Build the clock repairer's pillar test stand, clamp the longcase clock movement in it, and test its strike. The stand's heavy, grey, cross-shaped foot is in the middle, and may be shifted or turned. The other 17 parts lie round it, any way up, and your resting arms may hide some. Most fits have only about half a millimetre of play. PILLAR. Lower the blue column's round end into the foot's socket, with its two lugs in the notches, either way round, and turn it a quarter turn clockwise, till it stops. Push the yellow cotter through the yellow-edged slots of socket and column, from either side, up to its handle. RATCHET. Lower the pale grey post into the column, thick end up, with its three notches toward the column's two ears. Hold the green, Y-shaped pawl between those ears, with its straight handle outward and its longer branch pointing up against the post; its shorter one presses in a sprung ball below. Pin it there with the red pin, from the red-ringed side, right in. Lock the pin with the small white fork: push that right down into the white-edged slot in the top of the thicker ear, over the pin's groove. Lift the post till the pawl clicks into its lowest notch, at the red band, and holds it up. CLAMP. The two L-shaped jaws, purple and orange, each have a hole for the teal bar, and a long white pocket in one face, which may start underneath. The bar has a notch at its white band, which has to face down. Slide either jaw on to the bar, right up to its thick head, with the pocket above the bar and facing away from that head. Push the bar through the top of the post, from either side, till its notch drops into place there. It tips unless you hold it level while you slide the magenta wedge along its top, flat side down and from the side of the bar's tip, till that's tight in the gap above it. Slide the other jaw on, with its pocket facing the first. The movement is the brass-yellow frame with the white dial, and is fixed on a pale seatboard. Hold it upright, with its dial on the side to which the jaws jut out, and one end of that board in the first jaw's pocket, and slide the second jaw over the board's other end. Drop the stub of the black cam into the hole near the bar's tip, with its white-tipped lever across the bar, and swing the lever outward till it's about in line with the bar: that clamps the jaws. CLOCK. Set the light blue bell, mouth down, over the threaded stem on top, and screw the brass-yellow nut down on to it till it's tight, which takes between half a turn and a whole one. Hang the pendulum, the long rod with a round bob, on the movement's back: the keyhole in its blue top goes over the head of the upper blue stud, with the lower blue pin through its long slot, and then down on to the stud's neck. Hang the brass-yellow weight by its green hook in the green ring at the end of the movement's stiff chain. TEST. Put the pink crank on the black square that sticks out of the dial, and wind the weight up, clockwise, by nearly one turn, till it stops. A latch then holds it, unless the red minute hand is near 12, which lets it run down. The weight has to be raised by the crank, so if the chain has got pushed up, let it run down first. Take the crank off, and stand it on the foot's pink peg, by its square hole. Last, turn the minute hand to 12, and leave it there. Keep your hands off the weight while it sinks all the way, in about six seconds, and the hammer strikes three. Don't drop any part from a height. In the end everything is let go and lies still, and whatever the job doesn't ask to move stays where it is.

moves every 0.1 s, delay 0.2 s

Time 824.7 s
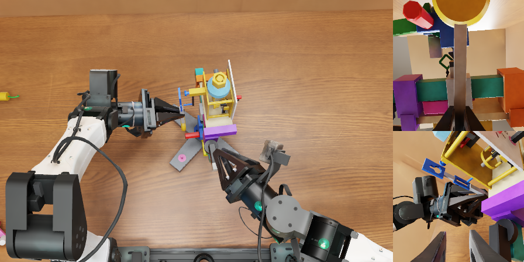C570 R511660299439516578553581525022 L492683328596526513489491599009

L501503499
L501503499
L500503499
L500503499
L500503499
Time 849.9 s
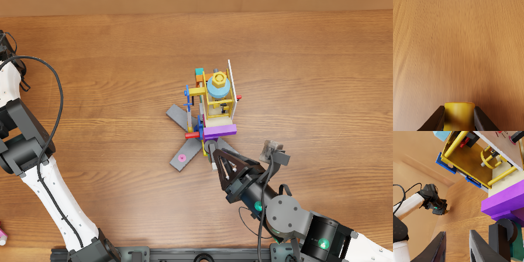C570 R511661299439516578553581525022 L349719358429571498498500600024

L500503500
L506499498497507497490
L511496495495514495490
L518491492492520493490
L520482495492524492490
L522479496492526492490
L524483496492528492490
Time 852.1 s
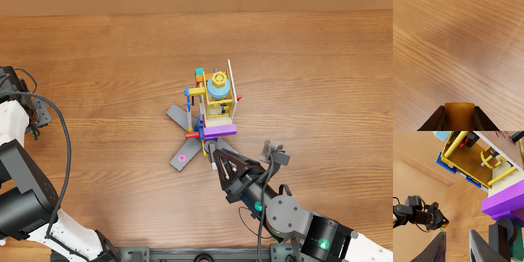C570 R511661299439516578553581525022 L388713333469592523587518546024

L553499488497533491490
L542500494499526492490
L542500493499526492490
L545500489499527492490
L540500492499523492490
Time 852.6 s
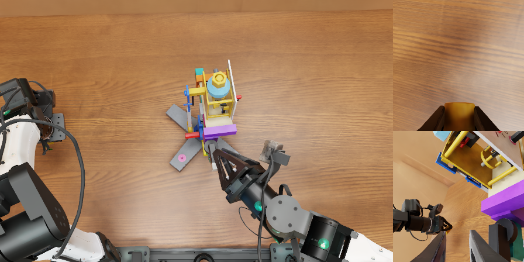C570 R511661299439516578553581525022 L403712326482595525598514516024

L542499492499524492490
L546500489499526491490
L542501490499523492490
L543501490500524491490
L546501487500526491490
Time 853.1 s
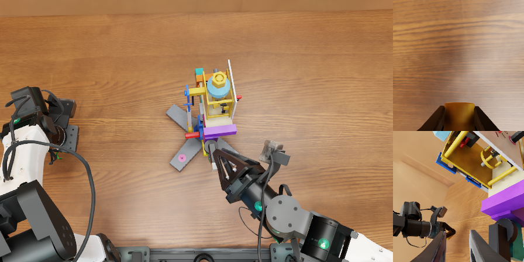C570 R511661299439516578553581525022 L415712320493597524599510492024

L541501488500522491490
L543500489501523490490
L546501487500525490490
L543502488499522490490
L544501487500524490490
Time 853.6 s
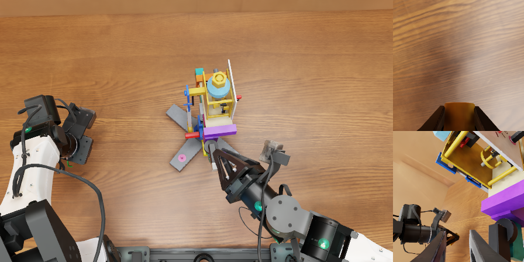C570 R511661299439516578553581525022 L426712315502597524595505470024

L547501484500525489490
L542501485500522489490
L544501485501523489490
L547501483500525488490
L542501485500521489490
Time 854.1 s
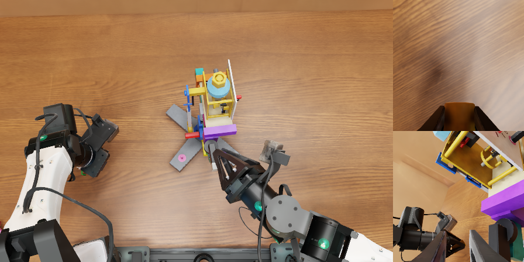C570 R511661299439516578553581525022 L438712309512597520585500448024

L543501484500522488490
L547501481500524487490
L541500484500521488490
L543500482500522487490
L546500479500525487490
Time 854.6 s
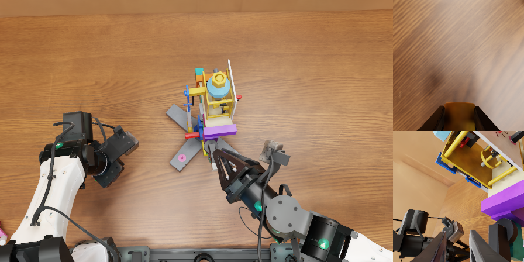C570 R511661299439516578553581525022 L450713303522596516570496429024

L540500482499520487490
L541500481499521486490
L545501479499524486490
L551501474500528484490
L552500474501528483490
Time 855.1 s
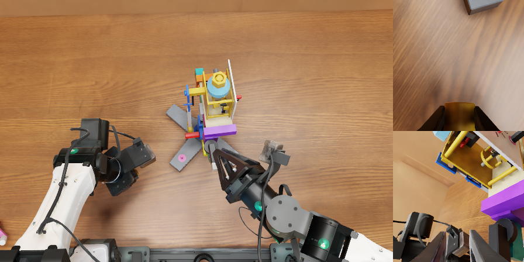C570 R511661299439516578553581525022 L461714297531594511552492415024

L551500475501528483490
L550500474500529482490
L548500473499528482490
L547502472498528482490
L545503471498528482490
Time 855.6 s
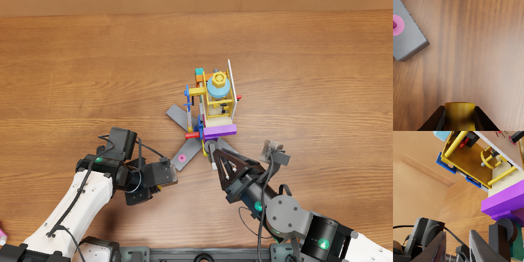C570 R511661299439516578553581525022 L475716291542591503524492403024

L542503470497528481490
L540503470497529481490
L538503470497528481490
L529500475496521484490
L525499475495520484490
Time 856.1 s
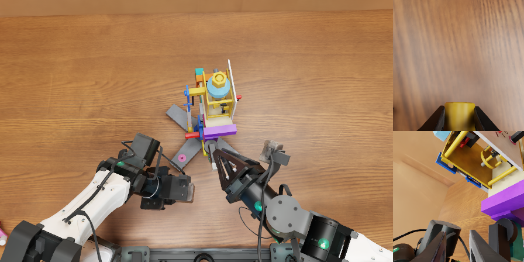C570 R511661299439516578553581525022 L488718285553585492491496400024

L525499477496520484490
L525500477496520484490
L520501480495515486490
L515502483494511489490
L512503484494508490490
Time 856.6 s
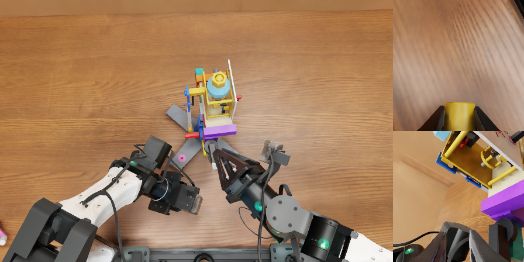C570 R511661299439516578553581525022 L496721280559579481468501405024

L511504483493507491490
L510504483493506492490
L510504483492506492490
L510501484493506492490
L509499484493505493490
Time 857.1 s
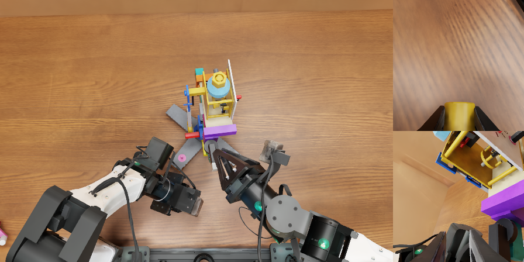C570 R511661299439516578553581525022 L497724280560577480464503407024

L509497484493505492490
L509496484493505493490
L509496485493505493490
L509496485493505493490
L508496487493504493490
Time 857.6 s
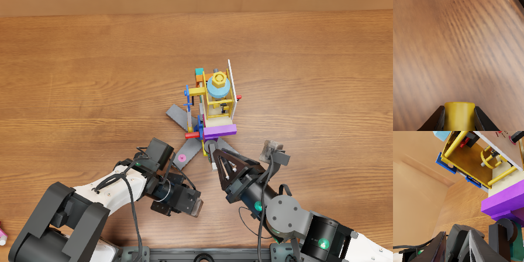C570 R511661299439516578553581525022 L497725280560577479464503407024

L507496490495503494490
L505495493496502495490
L503496496498501497490
L502498498
hold
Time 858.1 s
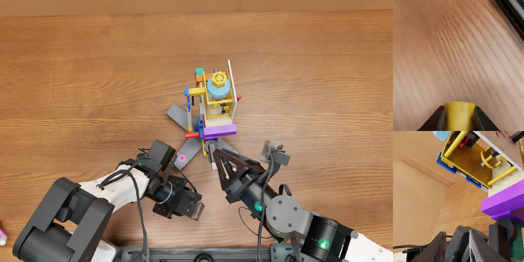C570 R511661299439516578553581525022 L499724277564572473460501408024

hold
hold
hold
L499503500500499502490
L499504501501499504490
L498506501502499506490
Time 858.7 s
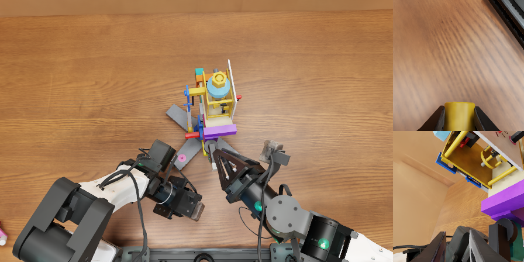C570 R511661299439516578553581525022 L499724276564571472460501409024

L498508503503498508490
L497506504502497506490
L498504505502497504490
L497503505502497504490
L497503505502498503490
